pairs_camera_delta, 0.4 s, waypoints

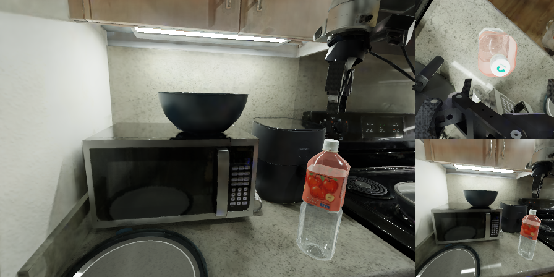R 295 -58 464, -3 98 20, -66 14 -73, 88. Camera 402, 3 -98 -21

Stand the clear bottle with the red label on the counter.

position x=+0 y=-2 z=+1 rotation rx=-0.1 ry=+0.0 rz=-0.2 grip=+1
